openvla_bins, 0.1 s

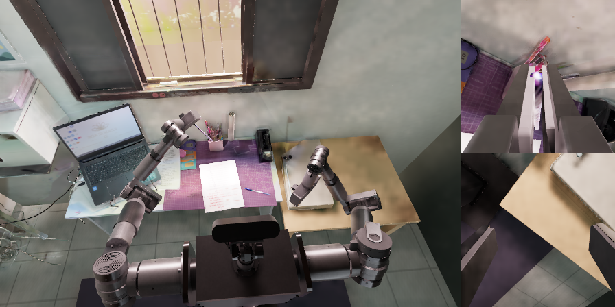R 329 221 1258, 2 56 82, 70 -60 40, 52. L -194 -157 1346, 20 -16 97, 79 -56 -25, 3. Camera 1314, -2 -56 -83

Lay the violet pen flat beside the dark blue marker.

128 128 128 128 128 128 163 138 147 125 114 131 120 0
